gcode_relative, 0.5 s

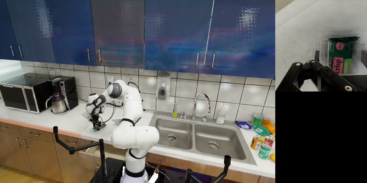R 458 518 201, 0 -1 -100, 51 86 -1, 74. Camera -700 -216 1102, 89 26 -37, 28 -96 0

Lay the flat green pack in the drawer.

G91 G1 X0.2 Y0.1 Z-0.3 A0.0 B0.0 C0.0 S74.9
